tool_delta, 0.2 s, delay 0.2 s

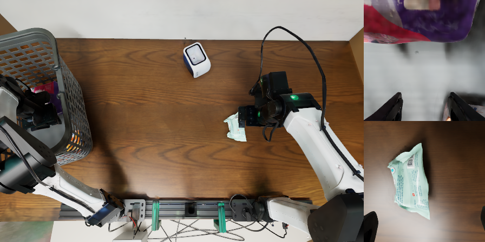R 257 652 237, -1 98 22, 100 0 2, 91. L -469 706 237, -1 100 2, 95 0 32, 41. Camera 789, 1 94 33, 100 -1 0

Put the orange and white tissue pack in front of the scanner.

R500500500500500500501 L460523461495498505499
